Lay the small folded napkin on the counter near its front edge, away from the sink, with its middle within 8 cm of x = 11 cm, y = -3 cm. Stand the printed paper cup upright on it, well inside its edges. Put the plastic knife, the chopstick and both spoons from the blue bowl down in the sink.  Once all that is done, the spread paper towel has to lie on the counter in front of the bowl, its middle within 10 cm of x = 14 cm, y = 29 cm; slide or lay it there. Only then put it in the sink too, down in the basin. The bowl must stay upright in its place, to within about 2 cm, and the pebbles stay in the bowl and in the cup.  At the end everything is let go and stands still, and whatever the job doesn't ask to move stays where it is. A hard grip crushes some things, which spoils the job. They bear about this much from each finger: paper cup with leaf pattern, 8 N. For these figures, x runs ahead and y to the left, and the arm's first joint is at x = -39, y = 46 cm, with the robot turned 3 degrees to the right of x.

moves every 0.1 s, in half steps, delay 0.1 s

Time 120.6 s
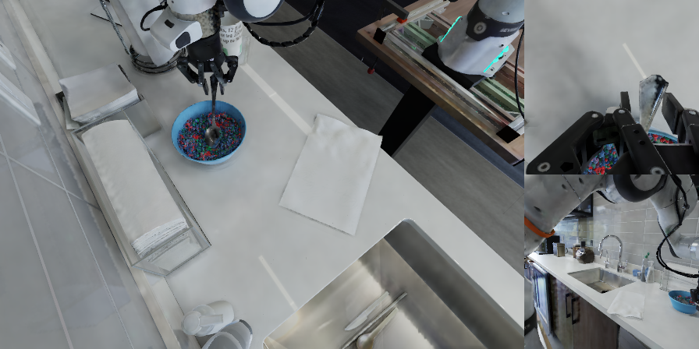C564 R470630373501600501600499501036e573514405

R500498500500500500464
R500498500500500500467
R500498500500500500477
R500498502500500500483
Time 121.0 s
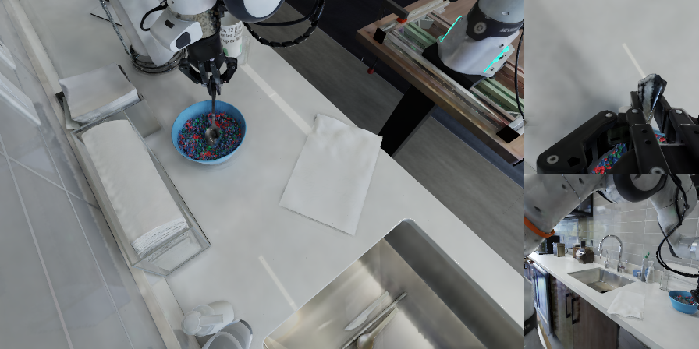C564 R470630373501600501600499501017e574514405

R500498502500500500483
R500498502500500500483
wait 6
R502478500
R502456500
R502418498498506502490
R504386498496512502490
R525370479494520502490
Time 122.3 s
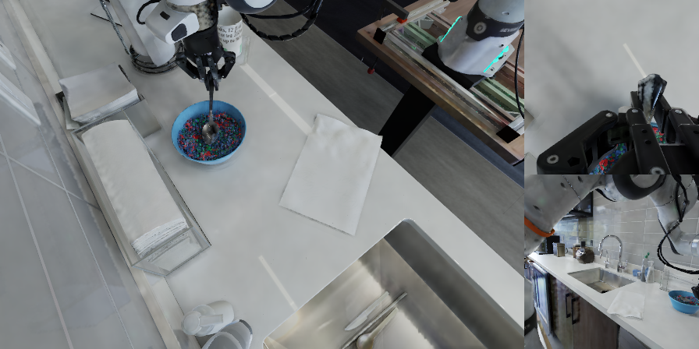C564 R468622374500600501600500499017e576511405

R548368458492524502490
R570408436490522502490
R589448427490520500490
R597482425492518498490
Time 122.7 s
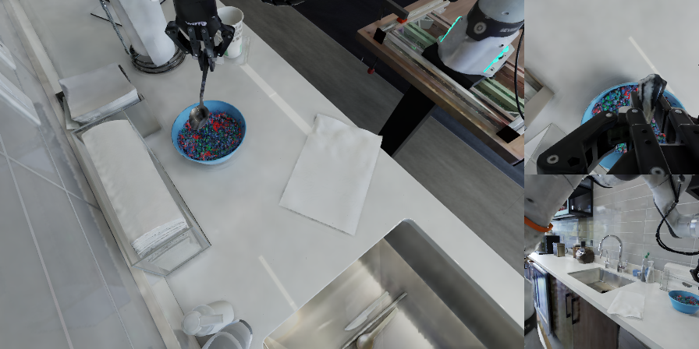C564 R472605367498600498599502488017e581502404

R578498443494514500490
R572504442492514502490
R570502440492516504490
R574500433492516506490
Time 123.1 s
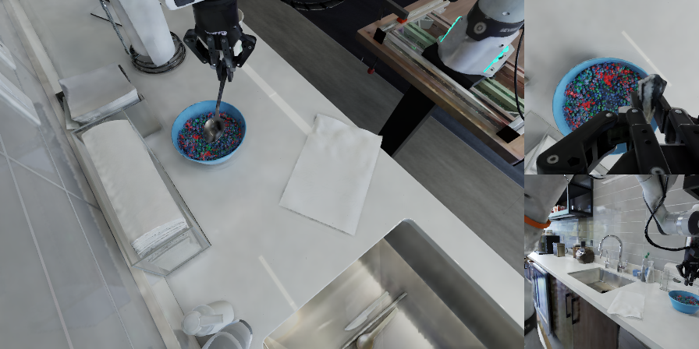C564 R481605358499600498599500483017e586497402

R564498444492514506490
R568496442492514506490
R570496440492516504490
R574496437492516504490
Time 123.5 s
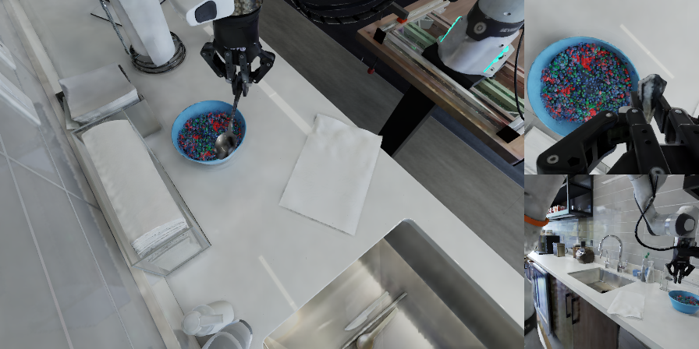C564 R491605348498600497597502476017e591493400

R564496446492514504490
R564496444492514504490
R566498442490516506490
R570500434490516506490
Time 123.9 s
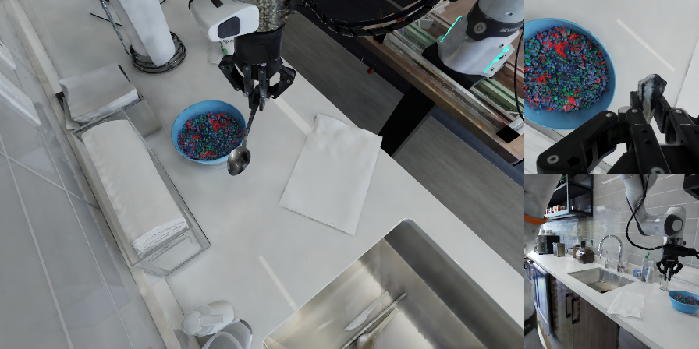C564 R498606340497600496596502471017e594491397

R560500446492514504490
R562500444492514504490
R560500440492516504490
R564502434490516504490
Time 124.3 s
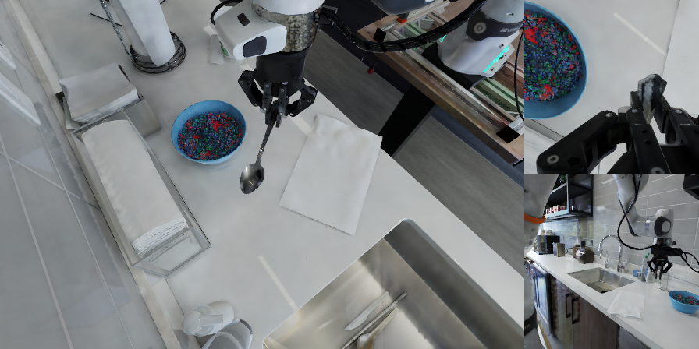C564 R506606331495600494594502466017e597489395

R556502446492514504490
R556504444492514504490
R556504442492516504490
R558506434492518506490
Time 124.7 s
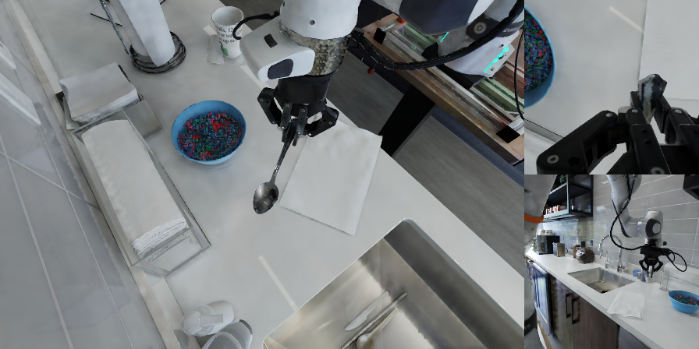C564 R514607321495600493592502460017e600488392

R548506446492514506490
R548508446494514506490
R548510444494514506490
R548512438494516506490
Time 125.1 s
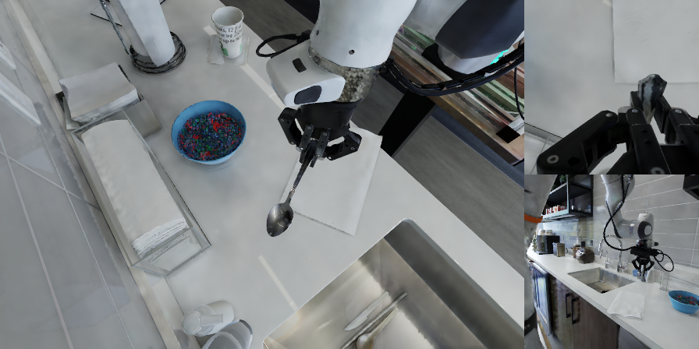C564 R521609310494599491589501454017e601488388

R538512449496512506490
R538516447496512506490
R536520441496514506490
R538524433496514508490
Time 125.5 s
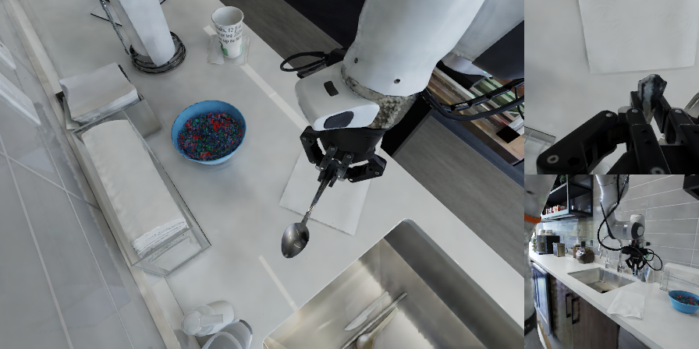C564 R530610300492599490586501448017e603488385

R530524445496512506490
R530524439494512506490
R528522435494514506490
R531522425494514506490
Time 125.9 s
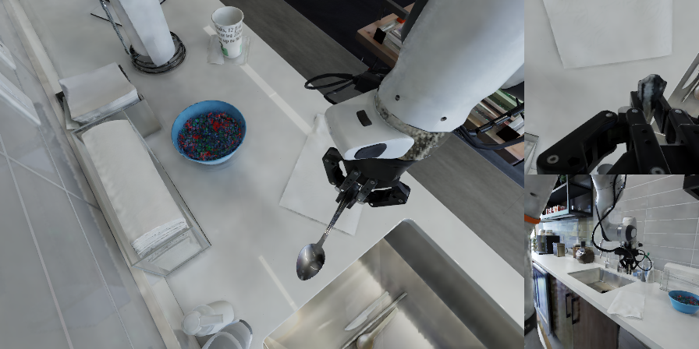C564 R537612291491599489582502443017e604490380

R522520437496512506490
R524522433494512506490
R525522429494514506490
R529524421494514506490
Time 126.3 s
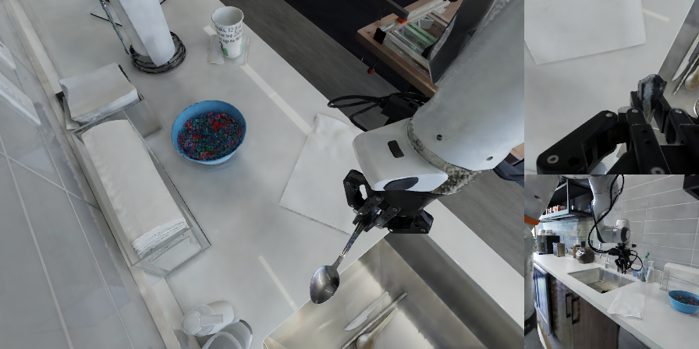C564 R543614282489599488579502439017e605491376

R522522433494512506490
R525522429494512506490
R525524427494512506490
R529524419494514506490
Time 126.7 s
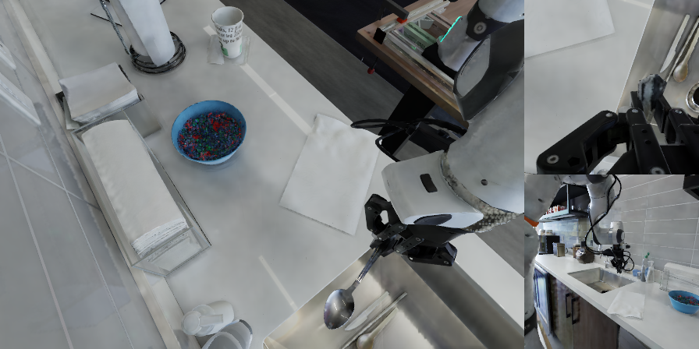C564 R549616272488598488576501434017e606494371

R520522433494512506490
R525524429494512506490
R525524425494512506490
R529524417494514506490
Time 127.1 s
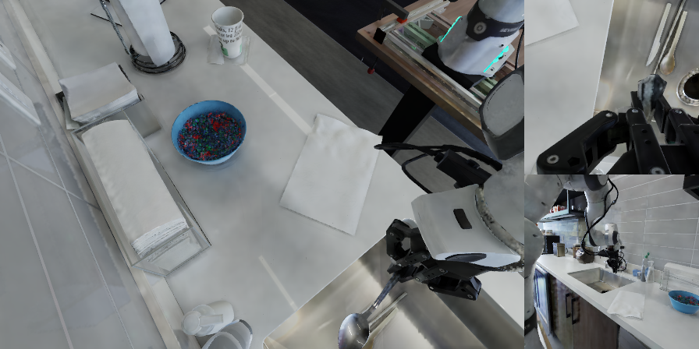C564 R556619263486598487571501430017e608498365

R522522431496510506490
R525526429496512506490
R527528427496512506490
R531530421498514506490
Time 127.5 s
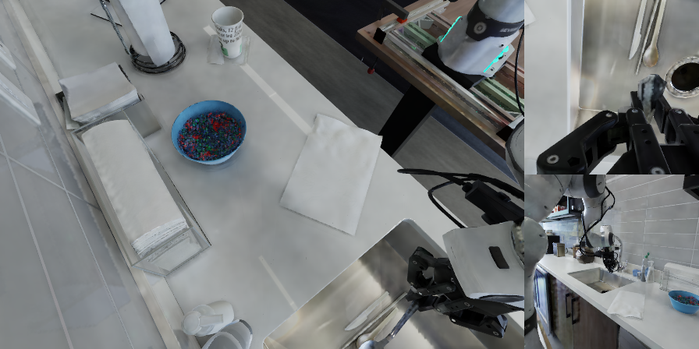C564 R562621252484598485567500426017e610502359

R524526435498512504490
R522540439498512504490
R518554443498512504490
R520568441500512506490
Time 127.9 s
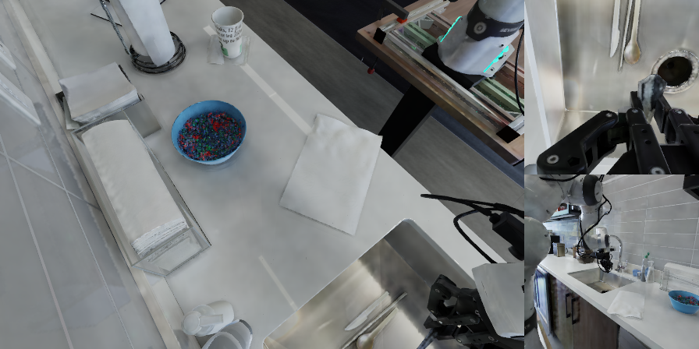C564 R568626242483597484562498422017e612509352

R514558450500510506490
R509570460500506506490
R503580470500504506490
R497592474
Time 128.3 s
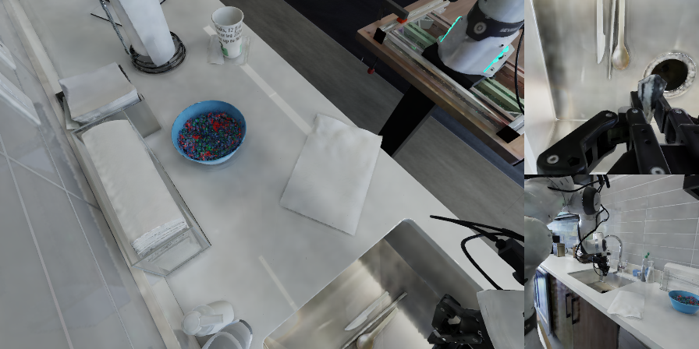C564 R572635237481597486559499419017e613517346

R495576478
R493580480
R491584482496500504490
R491592484496498504490
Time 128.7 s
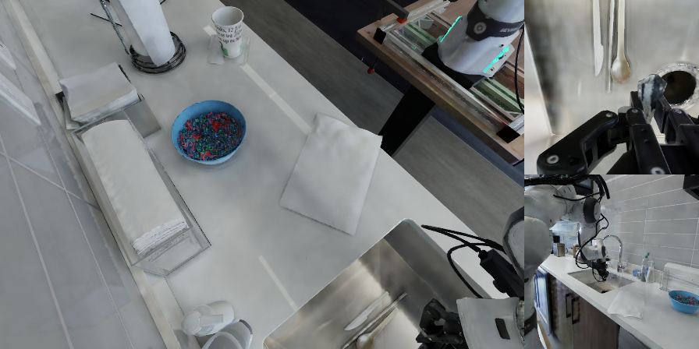C564 R573646236481597487558500419017e613524343

R490578486496498506490
R490582486496498506490
R492586486494498506490
R495590484494498506490
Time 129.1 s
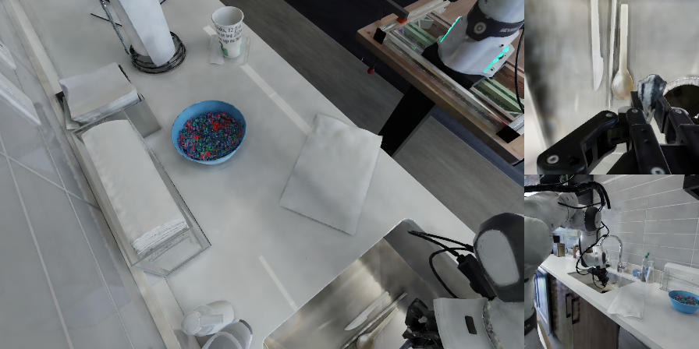C564 R573658236482598487558500419017e612532340

R492578486494498506490
R492572486496500506490
R493560484496500506490
R493552482496498506490
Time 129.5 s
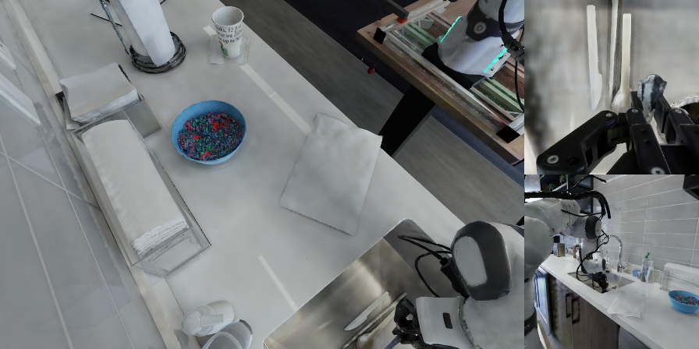C564 R573671237482598488558500418017e612541338

R493546484494498506490
R493540484494498506490
R492534486496498506490
R492528486496498506490
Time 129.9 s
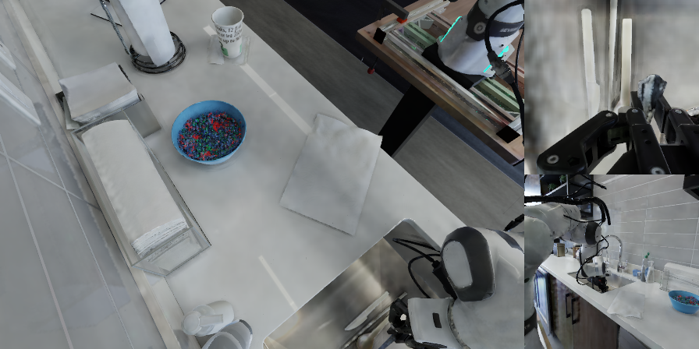C564 R573676237482598487558500418017e612547338

R492526488496498506490
R494524488496498506490
R494526490496498506490
R494520490496498506490
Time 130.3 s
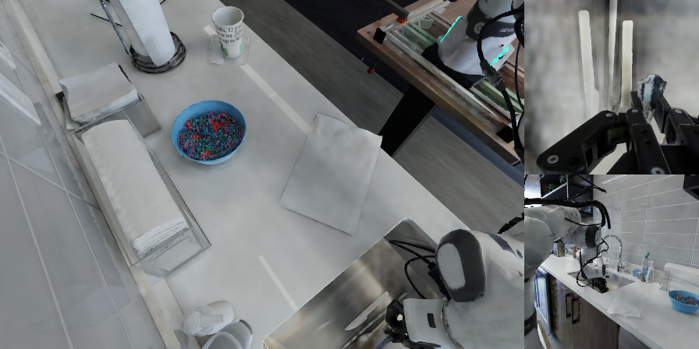C564 R573679236482598487558500418017e612550338

R494516490496498506490
R494510488496496508490
R494506488496496508490
R496504490496498506490
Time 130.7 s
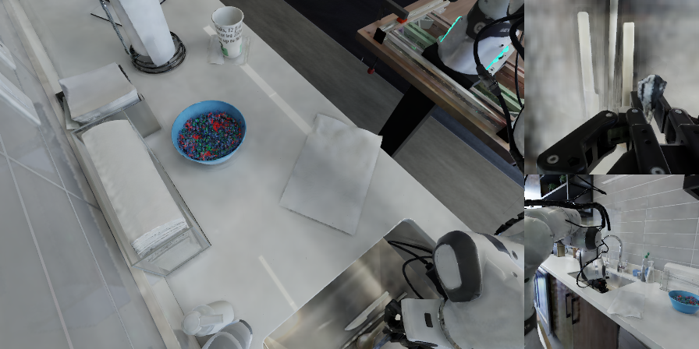C564 R572681236482597487558500418017e612551337

R496504490496498506490
R496506494
R498506496
R498504498
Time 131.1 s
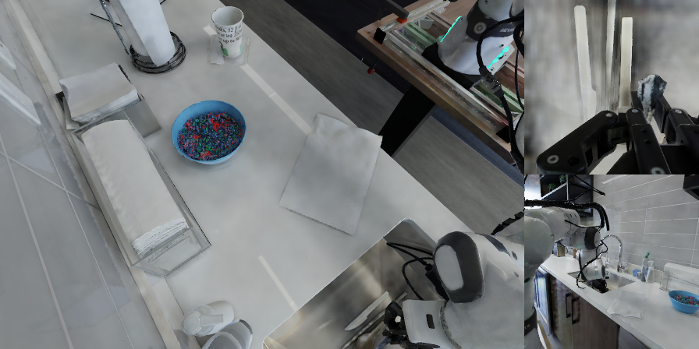C564 R572681235480597485559500419017e613552337

hold
hold
hold
hold
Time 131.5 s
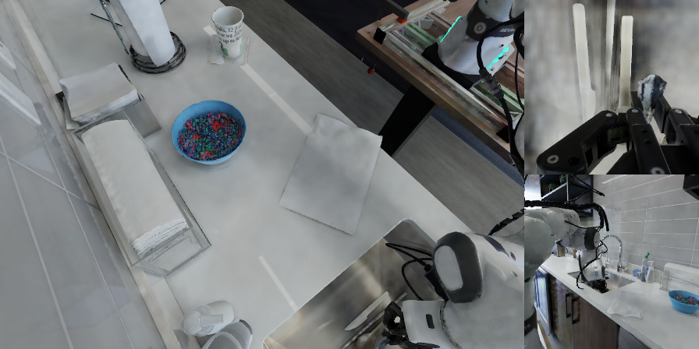C564 R572681235479597485559500419017e613553337

hold
hold
R502452502500500498540
R502404502500500498540
R502358506502496498540
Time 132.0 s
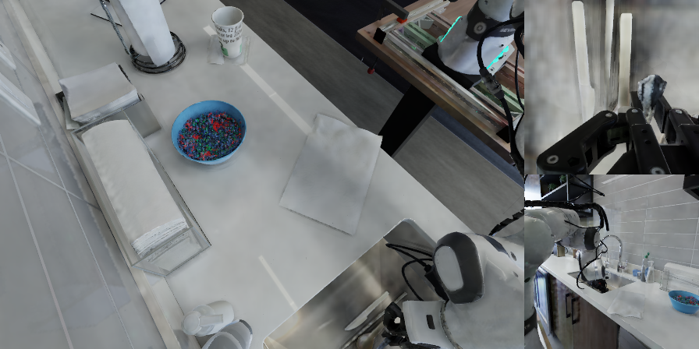C564 R571680234479596484559500419022e613551337

R505330518506494496540
R509322534512488492536
R514324547516482489527
R514330561516478489518
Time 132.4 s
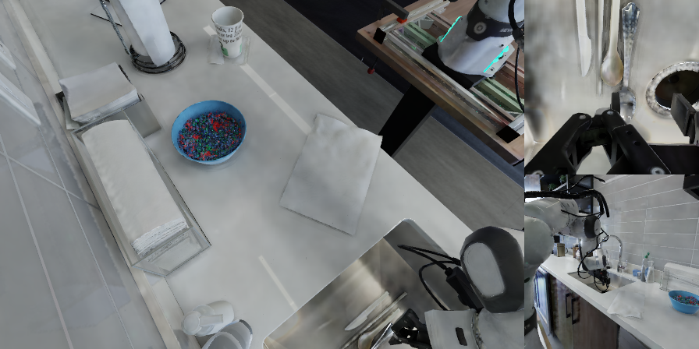C564 R569657230478596482560499420056e613537339

R514338571516476487510
R506360602518474487500
R501380630519472485500
R499422642517474485500
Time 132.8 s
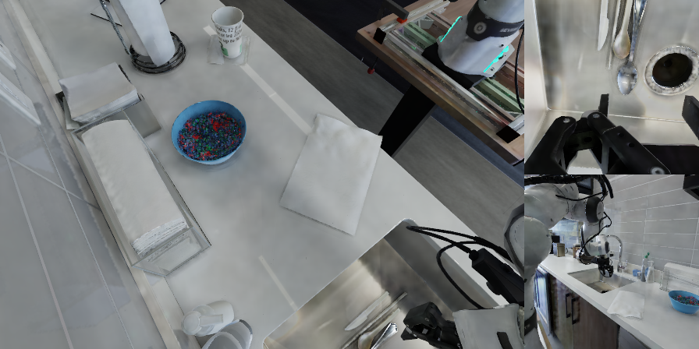C564 R565634235482597485567501426070e610520346

R501454646514476486500
R505478642514478488500
R518488611510482490500
R518492601508484490500
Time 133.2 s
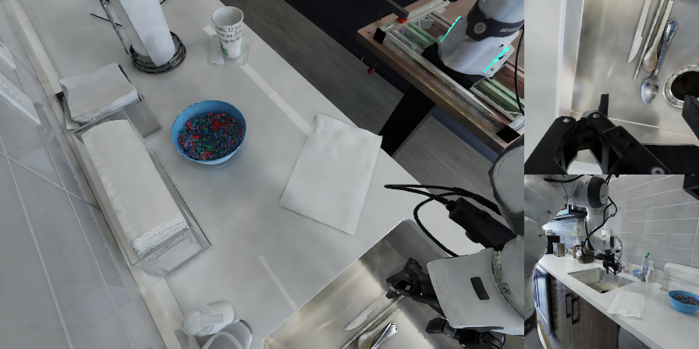C564 R559627254487599490574503433070e606507357

R517492599504484490500
R508494606504484490500
R509492590502486492500
R507492592502486492500
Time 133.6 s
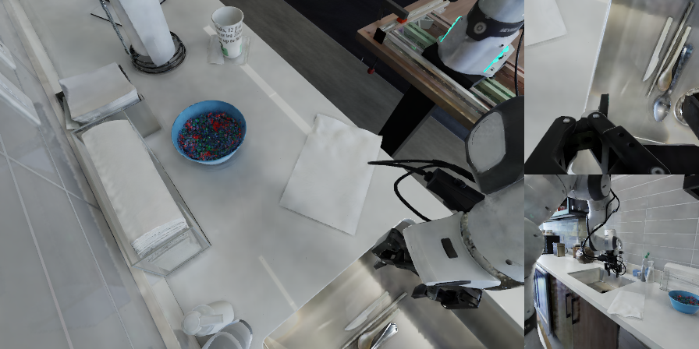C564 R557629264489599492577503436070e604503362

R507492594502484492500
R506492602504484492500
R509490586502486492500
R509490588502486492500
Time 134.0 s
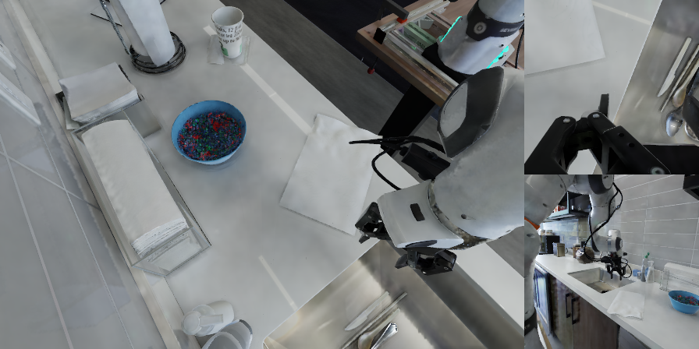C564 R553630276491599494579503439070e603499367

R507490592502484492500
R505492600502482492500
R509492582502486494500
R507492584502486494500
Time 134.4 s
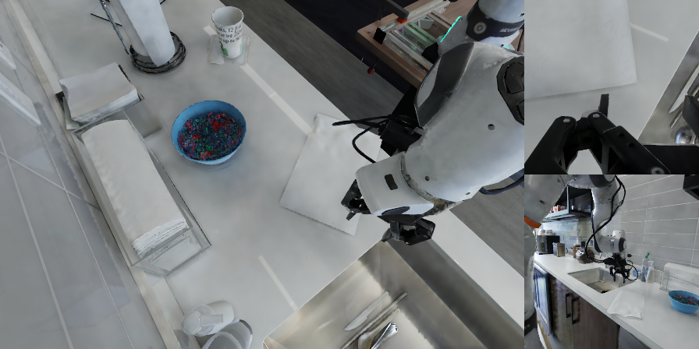C564 R549631288493600496582503443070e601496373

R509492588502484492500
R505492596502484492500
R507490580500486494500
R505490582500486494500
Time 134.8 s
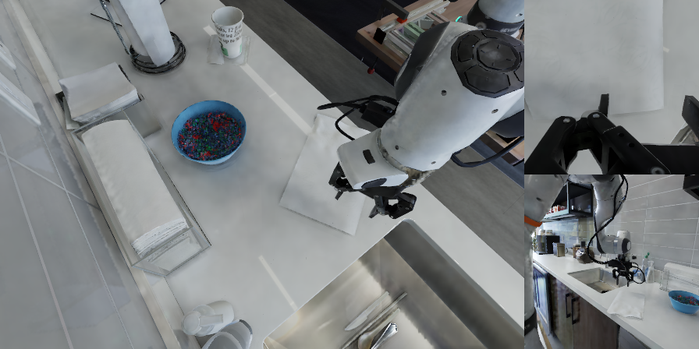C564 R545632301496600498585503448070e600494378

R507492584500484494500
R507492590500484494500
R509492578500486494500
R512490570500488494500
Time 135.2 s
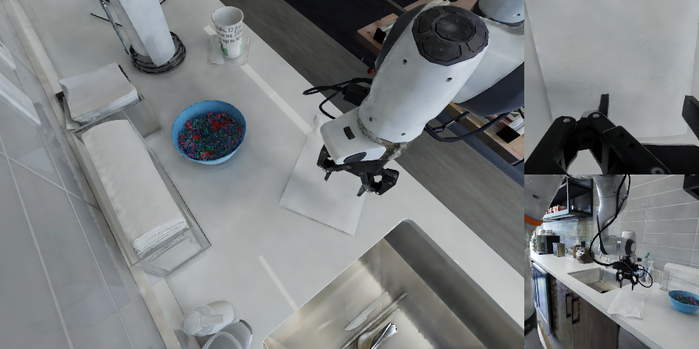C564 R542633311497600499587502451070e599492382

R514490559500488494500
R516488551500488496500
R516488547500490496500
R519488541500490496500
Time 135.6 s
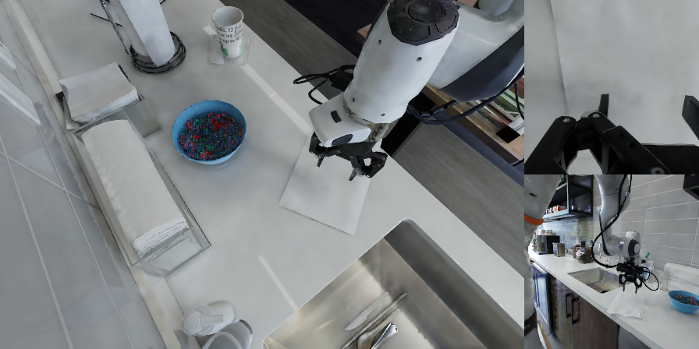C564 R540634319498600500589501454070e599491386

R519488535498490496500
R521488531498492496500
R521488527498492496500
R521488525498492496500
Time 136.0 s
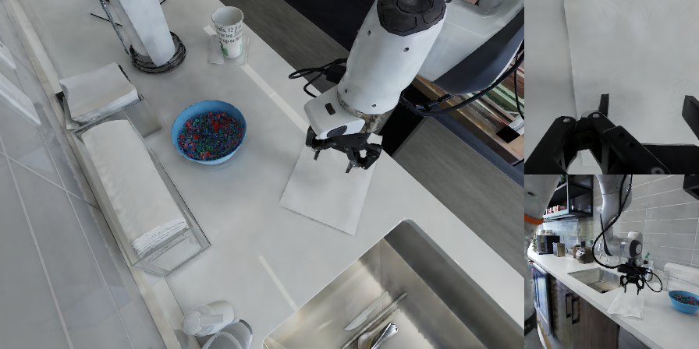C564 R538634324499600501590501456070e598490387

R519488525498492496500
R521488521498492498500
R523486517498494498500
R526486511498494498500
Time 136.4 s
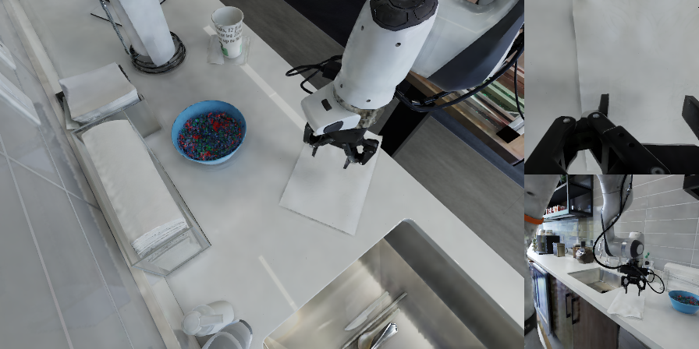C564 R538634326499600501590501457070e598490388

R526486509498494498500
R524486507498494498500
R524486507498494498500
R520488507
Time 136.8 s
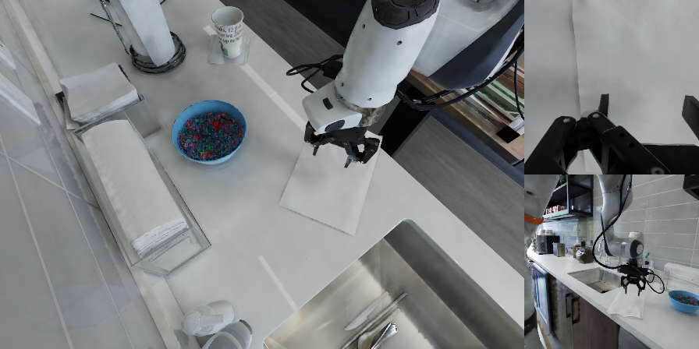C564 R539634326500600501591501458070e599490389

R514490506
R508494504
hold
hold
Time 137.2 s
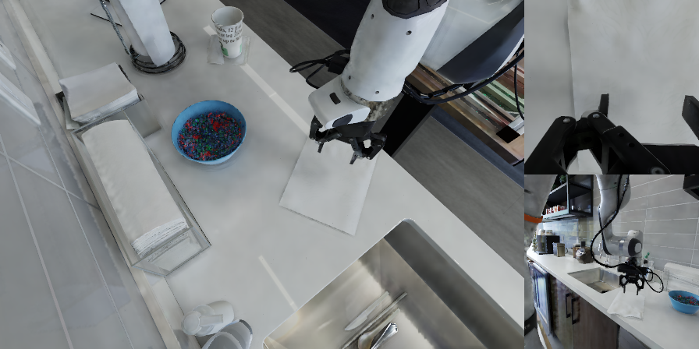C564 R541632327500600500591500459070e601488390

R498504498
R498504498
R498504498
R498504498
R498504498
R498504498
R498504498
R498504498
R496528496
R496546496
R496560498
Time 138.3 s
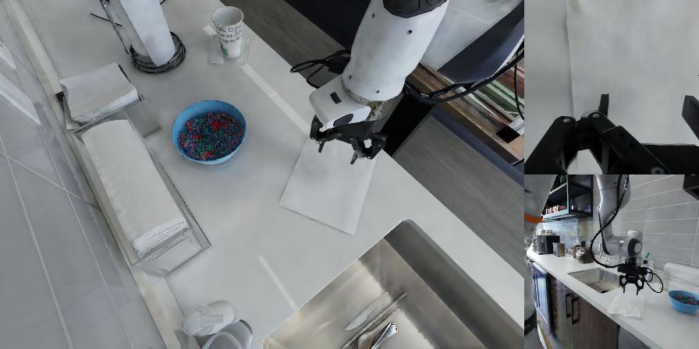C564 R541633327500600500591500459070e600488390

R494548500
R490544500
R486536498
R484532497504498504500
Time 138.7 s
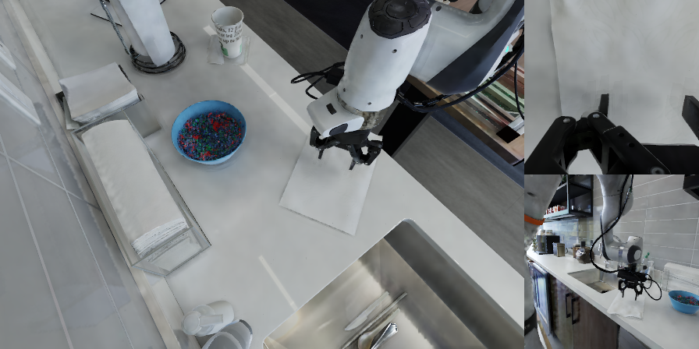C564 R543640327503600498591497458070e596492389

R484526497506498504500
R484524497506498504500
R484522497506500506500
R484522497504500506500
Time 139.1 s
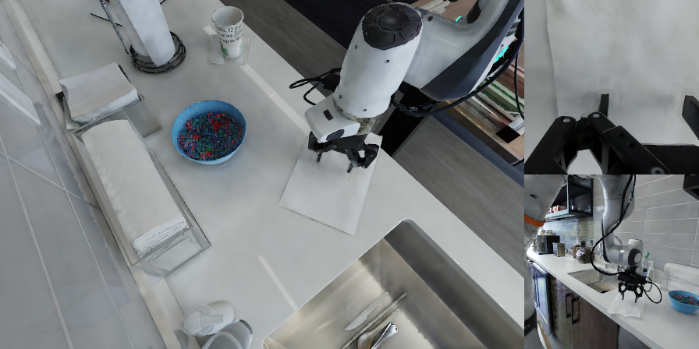C564 R542643327503600498591497459070e594494388

R486522498504500506500
R486524498506500504500
R486520498506500504500
R486514498506500506500
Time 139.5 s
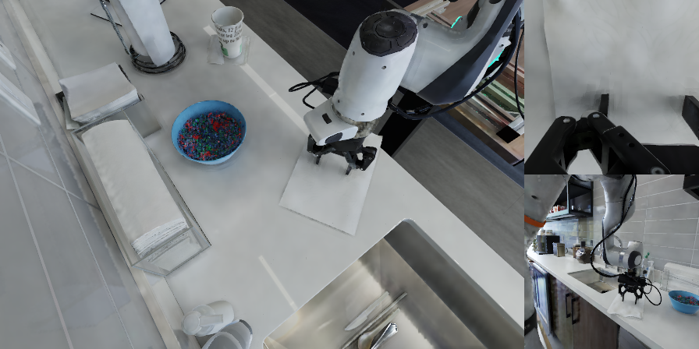C564 R542646327503600498591496459070e593495387

R486510498506500506500
R488510500506500506500
R488508500504500504500
R488508500504500504500
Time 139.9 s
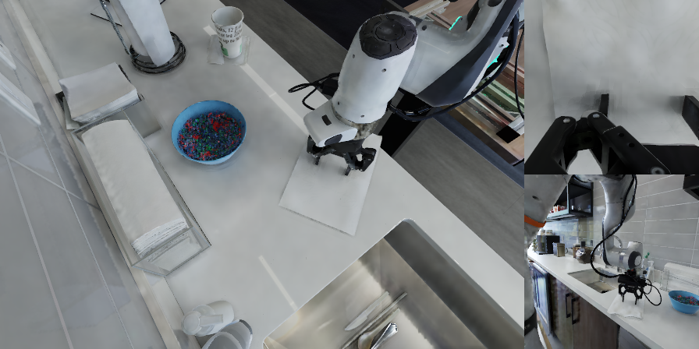C564 R542646327502600498591497459070e593495386

R490508500
R492508500
R496508500
R498506500
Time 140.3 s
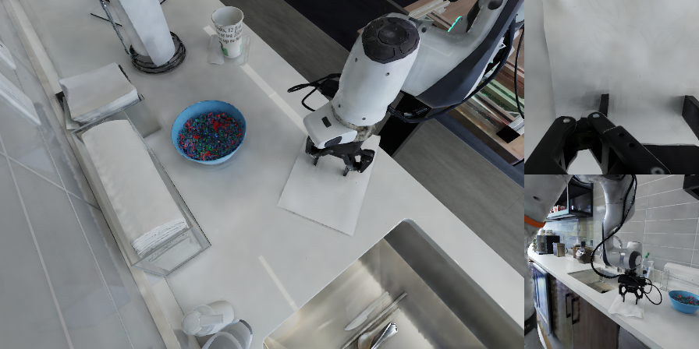C564 R541646327500600500591500459070e593496386

R498506502
R498506502
R498506502
R498506502
R498506502
R498506502
R498506502
R498506502
R498510502500500500460
R498512502500500500460
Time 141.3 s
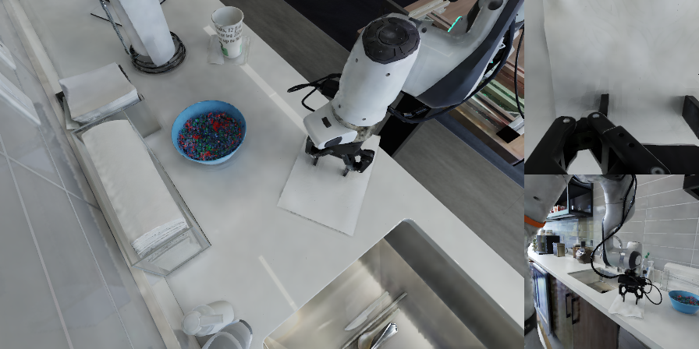C564 R541646327500600500591500459069e593496385

R500512502500500500460
R504514506502500498460
R508514508502500496460
R514516508502500496460
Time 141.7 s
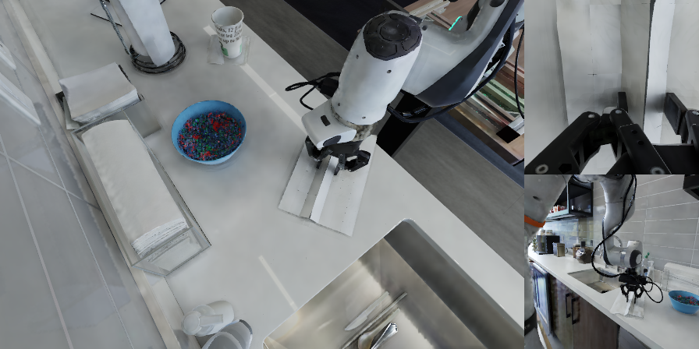C564 R539645326498600499591501459036e593495385

R520516509502500494469
R524514509502500494478
R524510509502500494488
R522504511502500494500
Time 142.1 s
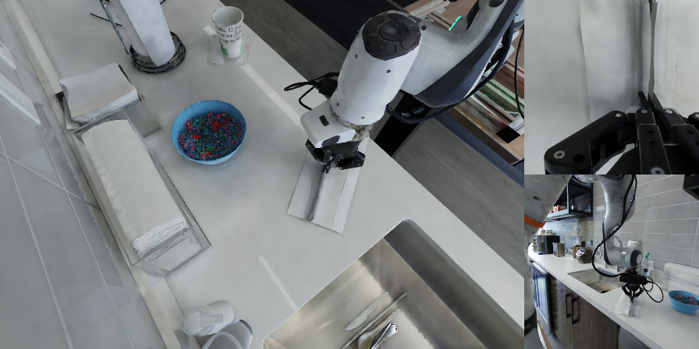C564 R538645326498600499591501459003e593495385

R522496511502500494500
R522490511502500494500
R522490511502500494500
R522490511502500494498
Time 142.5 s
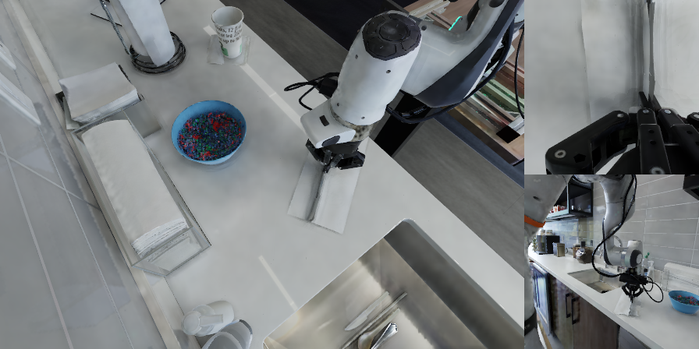C564 R538645326498600499591501459002e593495385

R522490511502500494498
R522490511502500494498
R522490511502500494498
R518490511
R512490508
R506490506
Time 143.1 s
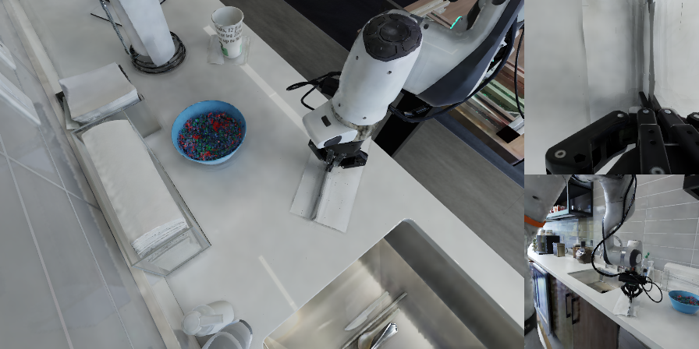C564 R540645327500600500591500459002e594495386

R500490502
R496492500
R494494498
R496496498
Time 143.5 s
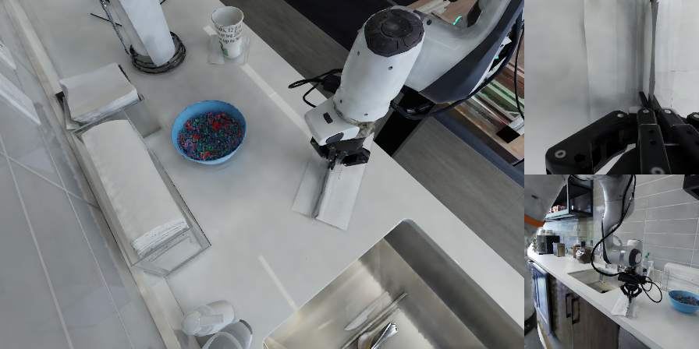C564 R541643327501600500591499459002e594494387

R498500498
hold
hold
hold
